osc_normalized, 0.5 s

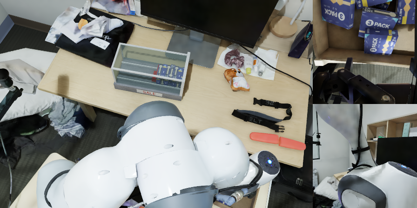R 286 -404 51, -12 6 -99, 5 -100 -7, 88. Camera 49 -212 1122, 39 17 -90, 40 -92 0

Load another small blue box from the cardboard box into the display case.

[-0.019, -0.010, -0.148, -0.023, 0.025, -0.041, -1.00]
